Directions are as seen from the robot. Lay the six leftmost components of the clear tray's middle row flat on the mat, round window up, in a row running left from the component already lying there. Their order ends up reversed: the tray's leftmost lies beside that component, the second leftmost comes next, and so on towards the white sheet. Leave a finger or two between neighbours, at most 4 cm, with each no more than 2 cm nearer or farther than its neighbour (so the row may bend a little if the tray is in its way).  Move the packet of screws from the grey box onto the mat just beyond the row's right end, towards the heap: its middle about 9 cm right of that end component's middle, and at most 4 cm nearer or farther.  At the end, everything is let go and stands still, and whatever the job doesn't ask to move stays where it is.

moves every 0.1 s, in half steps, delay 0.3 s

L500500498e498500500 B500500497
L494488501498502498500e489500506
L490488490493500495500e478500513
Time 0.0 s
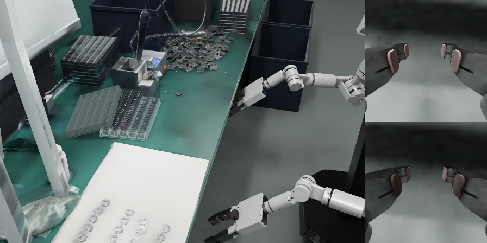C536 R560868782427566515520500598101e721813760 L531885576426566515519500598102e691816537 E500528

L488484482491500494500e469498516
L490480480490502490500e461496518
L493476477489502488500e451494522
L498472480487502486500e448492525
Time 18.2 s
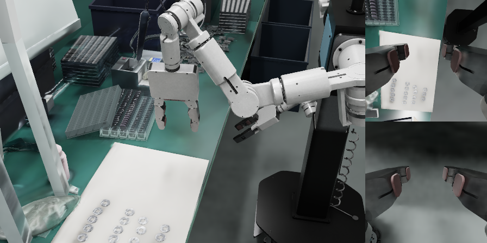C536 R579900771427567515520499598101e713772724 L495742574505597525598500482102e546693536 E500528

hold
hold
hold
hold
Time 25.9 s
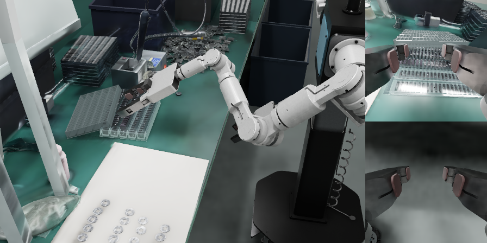C536 R577900771427567515520499598101e711772723 L441772648420558514513494599102e562742565 E500528

L500512502e515518503
L504510501
L502508500
L504508499
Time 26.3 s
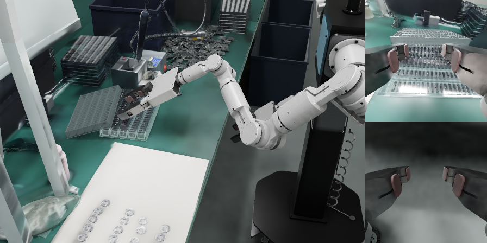C536 R577900771427567515520499598101e711772723 L441774649419556515515494599102e564745564 E500528

L506512499
L504510499
L498504500
L496504501
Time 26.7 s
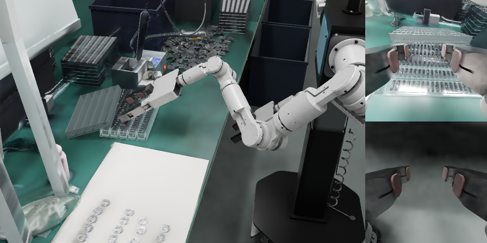C536 R577900771427567515520499598101e711772723 L441775649418556515515495599102e565746564 E500528

L494504501
L494504501
Le507504505
Le507506505
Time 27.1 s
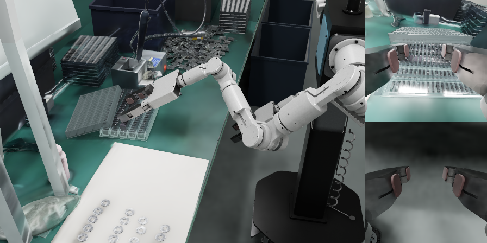C536 R577900771427567515520499598101e710772723 L440775649418555515515495599102e566747564 E500528

L504500499
L504498497
hold
hold
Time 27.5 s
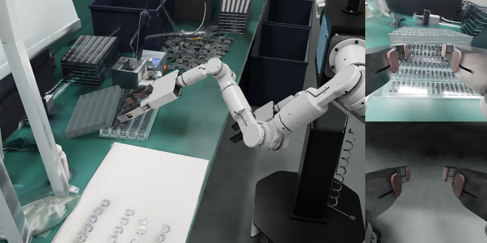C536 R576900771427567515519499598101e710772724 L440775649418555516515494599102e566747565 E500528

L500502500
L498502500
L498502500
hold
L502498500
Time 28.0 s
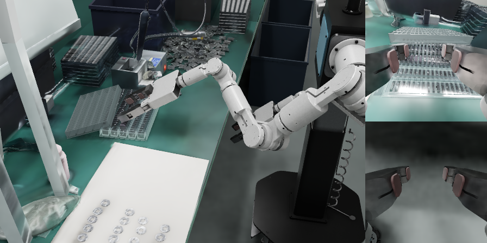C536 R576900771427567515519499598101e710772724 L440775649418555516515494599102e566747565 E500528

L504496499
L498492500
L492488502
L493486503
L494488501
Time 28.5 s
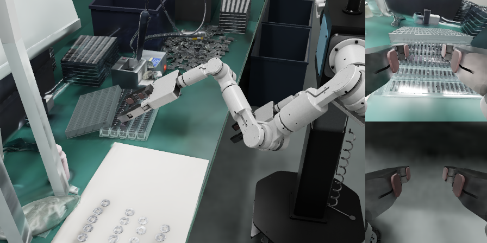C536 R576900771427567515519499598101e710772724 L440775649418556515515494599102e566747565 E500528

L496492501
hold
hold
hold
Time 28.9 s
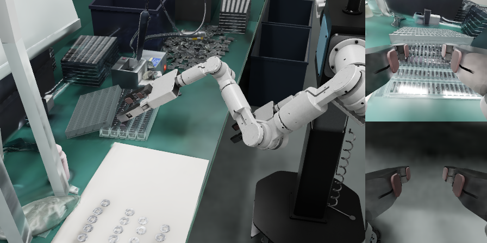C536 R576900771427567515519499598101e710772724 L440775649419556515514494599102e566746565 E500528

L504496499
L508494500
L506500501
L504506499
L504510499
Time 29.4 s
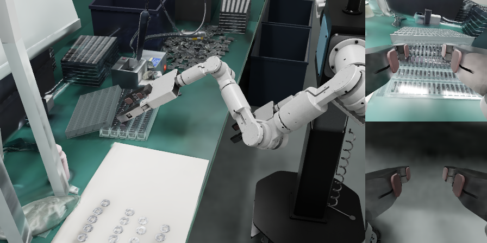C536 R576900771427567515519499598101e710772724 L440775648419556514514494599102e566746565 E500528

L504512501
L504508499
L500506500
L496504501
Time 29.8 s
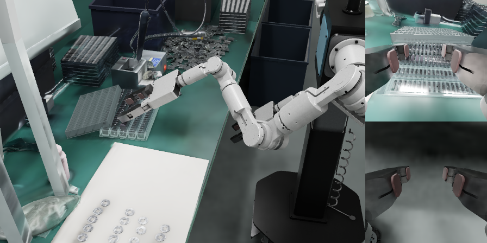C536 R576900771427567515519499598101e710772724 L441775648418556515514495599102e566747565 E500528

L494504501
L494504501
hold
hold
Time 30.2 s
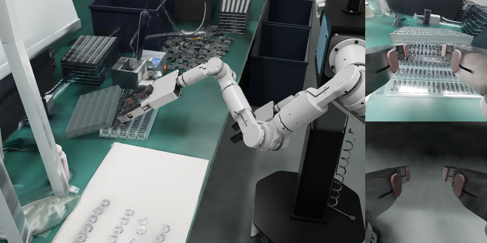C536 R576900771427567515519499598101e710772724 L440775648418555515515495599102e566747565 E500528

L502500500
L504498499
hold
hold
L498502500
L496504501
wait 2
L502498500
L504498499
L500492500
L494488501
L493488503
L494488501
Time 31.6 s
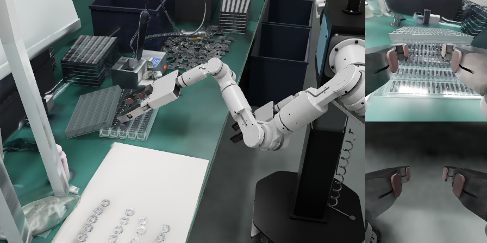C536 R576900771427567515519499598101e710772724 L440775649418556515515495599102e566747565 E500528

L496492501
hold
hold
hold
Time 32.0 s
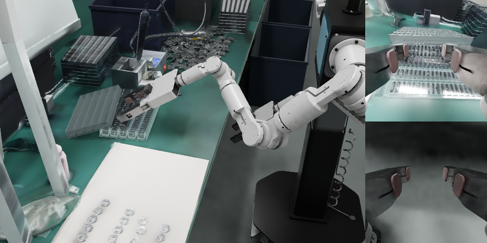C536 R576900771427567515519499598101e710772724 L440775649419556515514494599102e566746565 E500528

L504496497
L507494497
L506500499
L504506499
L504510499
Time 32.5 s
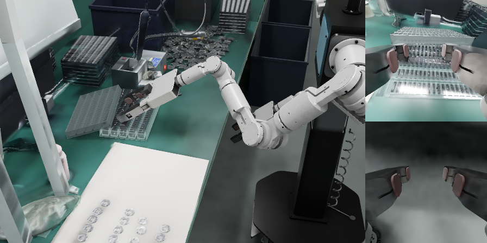C536 R576900771427567515519499598101e710772724 L440774648419556515514494599102e566746565 E500528

L504512499
L504508499
L500506500
L496504503
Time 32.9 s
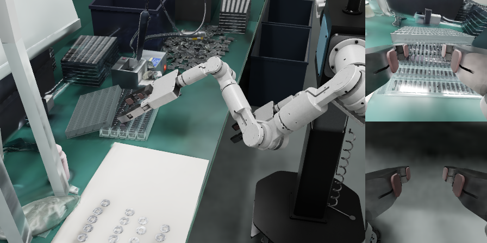C536 R576900771427567515519499598101e710772724 L440775648418556514514495599102e566747565 E500528

L496504501
L494504501
L496502501
hold
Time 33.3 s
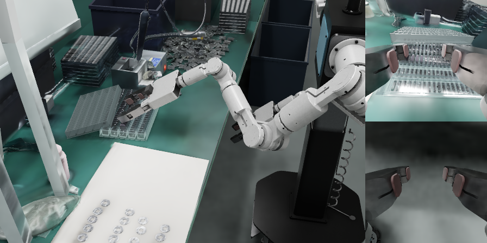C536 R576900771427567515519499598101e710772724 L440775648418555515514495599102e566747565 E500528

L502500500
L504500499
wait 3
L498502500
hold
hold
L502498500
L504496499
L500492500
L494488501
L494486501
L494488501
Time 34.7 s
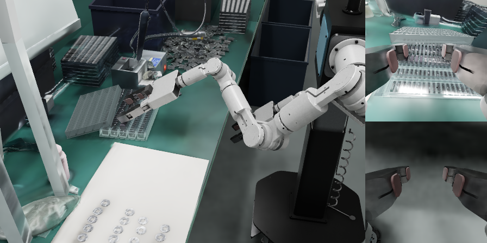C536 R576900771427567515519499598101e710772724 L440775649418556515515494599102e566747565 E500528

L496492501
L498496500
hold
hold
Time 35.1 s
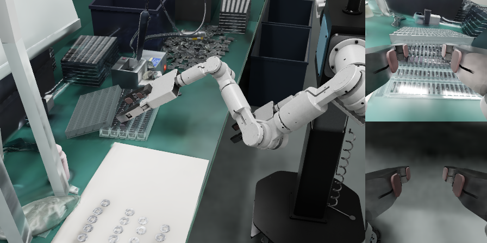C536 R576900771427567515519499598101e710772724 L439775648419556515514494599102e566746565 E500528

L503496504
L505494507500502500500
L508494509
L505496505
L502502502
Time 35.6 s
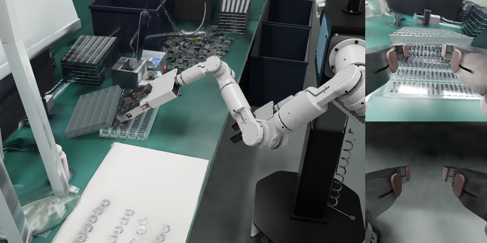C536 R576900771427567515519499598101e710772724 L440775649419556515514494599102e565746566 E500528

L502504500
L502504500
L502504502
L502504500
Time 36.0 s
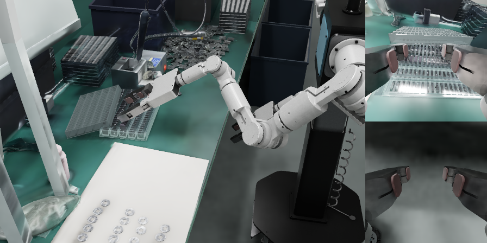C536 R576900771427567515519499598101e710772724 L440775649419557515514494599102e566746566 E500528

L502504500
L502506500
L502504500
L502504500
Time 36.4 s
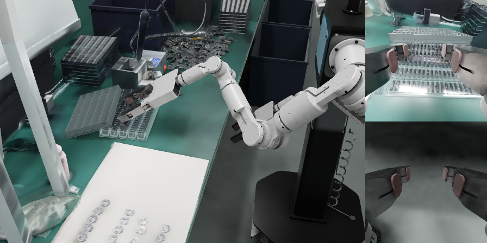C536 R576900771427567515519499598101e710772724 L440775649419556515514495599102e566746566 E500528

L500504500
L498504500
L498502500
L496502503
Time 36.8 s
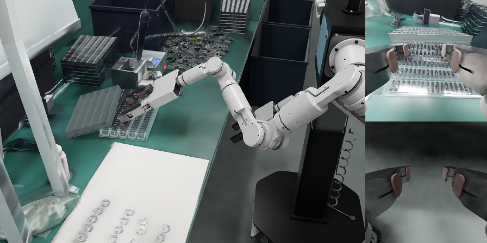C536 R576900771427567515519499598101e710772724 L441775649418556515515494599102e566747566 E500528

L496502501
L496502501
hold
hold
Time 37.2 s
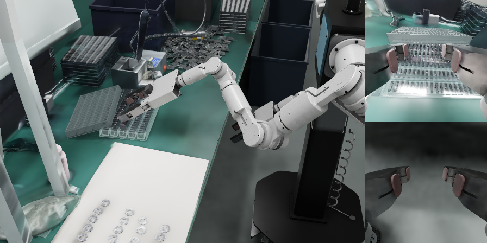C536 R576900771427567515519499598101e710772724 L440775650418556516515494599102e566747566 E500528

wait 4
L504498499
L506498499
hold
hold
L498500500
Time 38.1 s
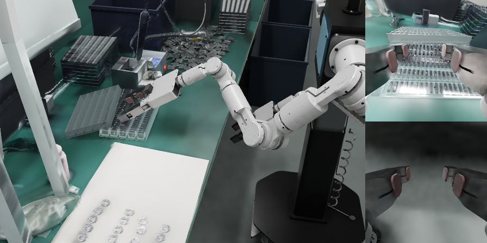C536 R576900771427567515519499598101e710772724 L440775650418555516515494599102e566747566 E500528

L496502501
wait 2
L502498500
L504498499
L500492502
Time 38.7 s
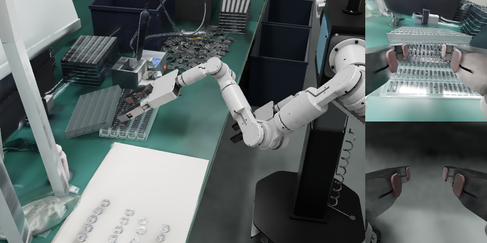C536 R576900771427567515519499598101e710772724 L440775650418555516515494599102e566746566 E500528

L494488501
L492486502
L494488499
L498492498
L500496500
hold
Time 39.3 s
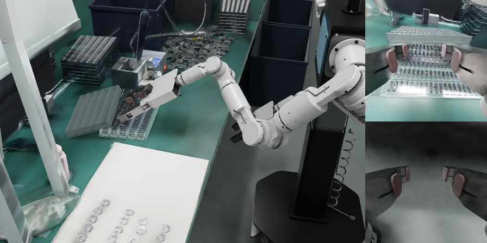C536 R576900771427567515519499598101e710772724 L440775650419556516515494599102e566746566 E500528

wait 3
L500486500500502498500
L502474498
L502468498500500498500
L502470500
L502470502499500496500
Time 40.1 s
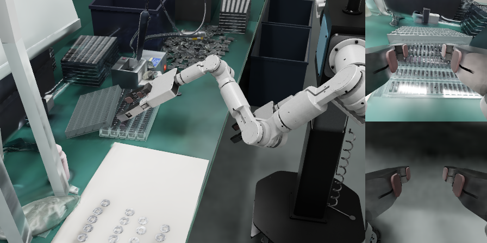C536 R576900771427567515519499598101e710772724 L440773650420557516515494599102e564744566 E500528

L502480500e484476501
L500488502e489486494
L498496500
hold
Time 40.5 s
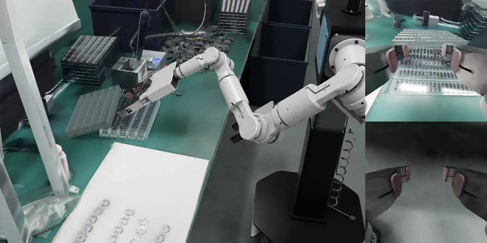C536 R576900771427567515519499598101e710772724 L440767650421559516515494599102e562741568 E500528

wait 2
L500506500
L500512500500500502500
L500514500
L502516498
L502510498500500502500
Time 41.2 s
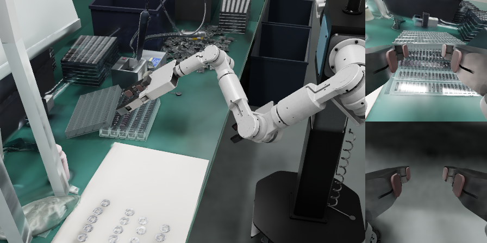C536 R576900771427567515519499598101e710772724 L440768650421559516515494599102e562740567 E500528

L500508500
L500510500
L500508500
L500510500500500502500
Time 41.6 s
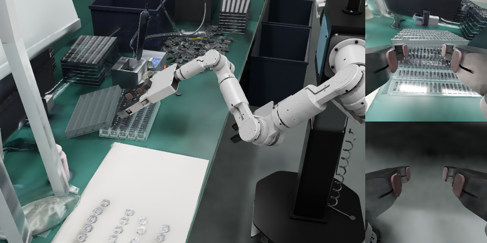C536 R576900771427567515519499598101e710772724 L440771650420558516515494599102e563742566 E500528

L500508500
L502508500
L500506500
L500506500
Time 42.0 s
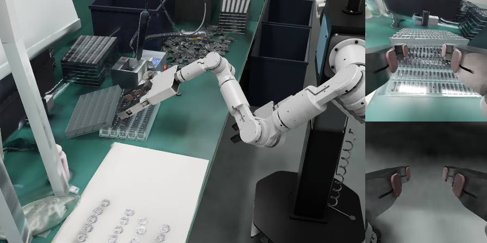C536 R576900771427567515519499598101e710772724 L440772650420557516515494599102e563743565 E500528

L500504500500500502500
L502504500e511510502
L504506499
L502506500
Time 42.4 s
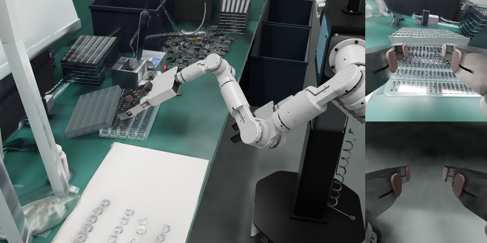C536 R576900771427567515519499598101e710772724 L440773650419556516516494599102e564744565 E500528

L502504500
hold
L502504500
L502504500
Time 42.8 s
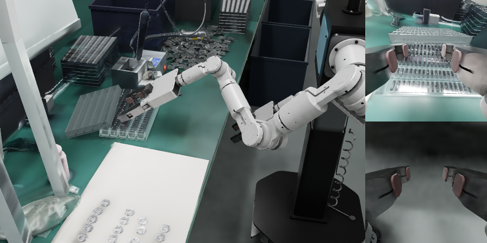C536 R576900771427567515519499598101e710772724 L441775649419557516515494599102e565746565 E500528

L502504500
L502504500
hold
hold
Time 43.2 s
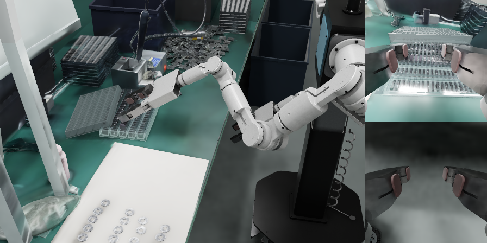C536 R576900771427567515519499598101e710772724 L441775649419556516515495599102e565746565 E500528

hold
hold
hold
L498502500
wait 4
L498500500
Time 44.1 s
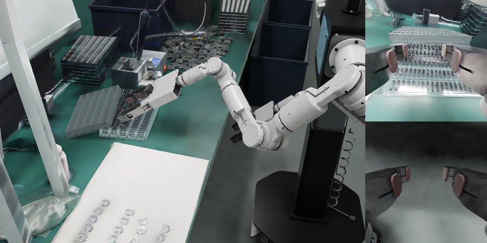C536 R576900771427567515519499598101e710772724 L441775649419556516516494599102e566747564 E500528

L496502501
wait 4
L498500500
L496502501
hold
hold
hold
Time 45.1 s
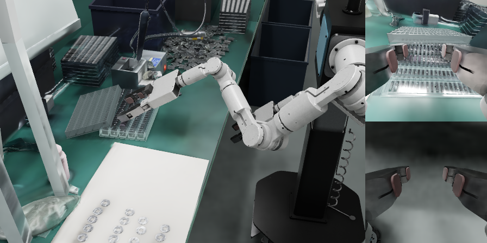C536 R576900771427567515519499598101e710772724 L440775650419556516516494599102e566746564 E500528

hold
hold
L496500501
hold
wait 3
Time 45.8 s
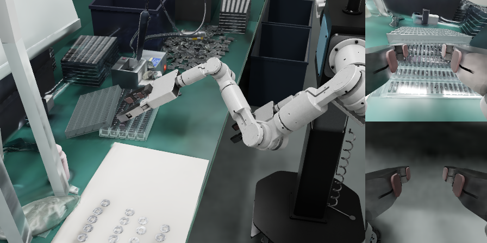C536 R576900771427567515519499598101e710772724 L440775650418556516516494599102e566746565 E500528

L502498500
L504498501
L506498501
L506498499
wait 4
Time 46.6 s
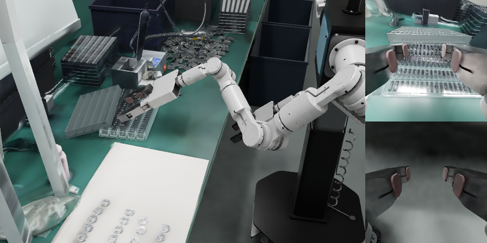C536 R576900771427567515519499598101e710772724 L440775650419556516516494599102e566747564 E500528

L504500499
L504498499
L504500499
L506500499
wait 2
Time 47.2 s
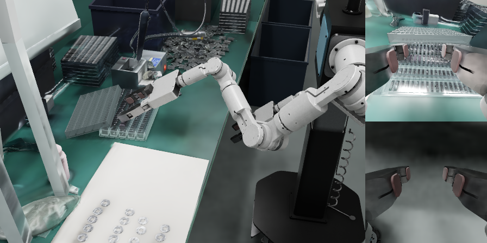C536 R576900771427567515519499598101e710772724 L441775650418556516516494599102e566747564 E500528

hold
hold
L502500500
L504500499
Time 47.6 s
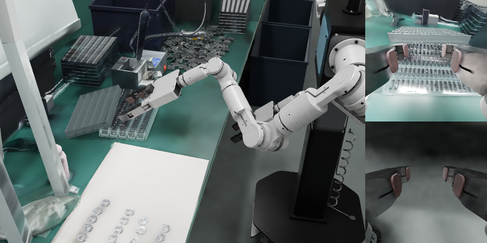C536 R576900771427567515519499598101e710772724 L441775650418555516516494599102e566747564 E500528

L506500499
L504500499
hold
hold
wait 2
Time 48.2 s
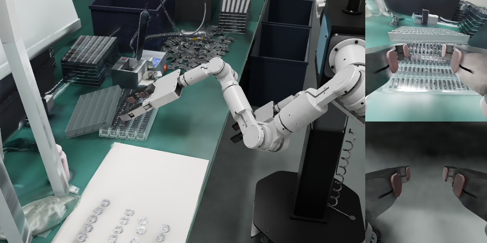C536 R576900771427567515519499598101e710772724 L442775650418555517516494599102e566748564 E500528

L502496502
L503494506
L501496504
L496500501
L496502501
L496500501
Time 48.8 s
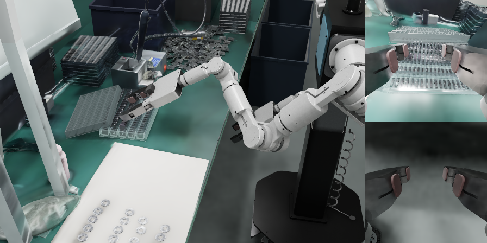C536 R576900771427567515519499598101e710772724 L442775650419556517516494599102e566747564 E500528

L496500501
L494498501
L496498501
hold
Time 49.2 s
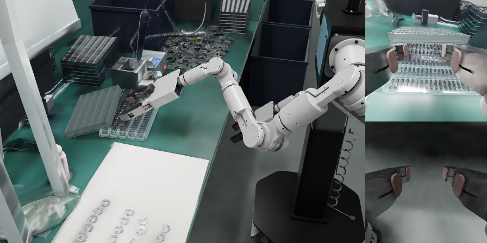C536 R576900771427567515519499598101e710772724 L442775650418555516516494599102e566747564 E500528

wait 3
L498500500
L494500501
L494500501
hold
hold
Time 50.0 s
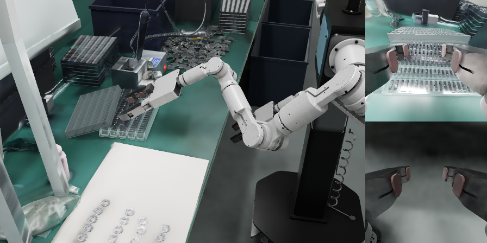C536 R576900771427567515519499598101e710772724 L441775650418556516516494599102e566747565 E500528

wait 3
L498500500
L496500501
L494498501
L496498501
hold
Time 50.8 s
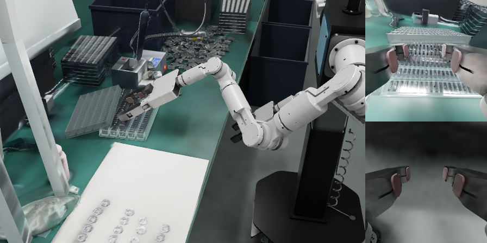C536 R576900771427567515519499598101e710772724 L440775650418556516516494599102e565746565 E500528

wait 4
L500502498
L500506500
hold
hold
L504500497
